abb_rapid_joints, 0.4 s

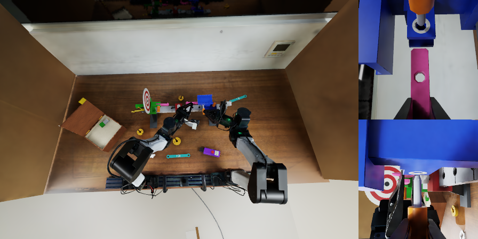R joints -3 79 31 29 -61 71, 336 -122 208, 51 84 -16, -2 -17 -99, 13. L joints -37 102 39 64 3 91, 382 -45 207, 77 -64 1, 1 -1 -100, 13. Camera 40 22 909, 35 0 -94, -3 -100 -1
T_ROB_R: MoveAbsJ [-3.5,78.8,30.6,29.3,-61.0,71.1], vmax, fine, tool0;
T_ROB_R: g_MoveTo 13.2;
T_ROB_L: MoveAbsJ [-37.2,102.1,39.0,64.4,3.2,91.5], vmax, fine, tool0;
T_ROB_L: g_MoveTo 13.4;

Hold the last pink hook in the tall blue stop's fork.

T_ROB_R: g_MoveTo 0.0;
T_ROB_L: MoveAbsJ [-37.8,102.7,39.5,64.3,2.6,91.8], vmax, fine, tool0;
T_ROB_L: g_MoveTo 0.0;
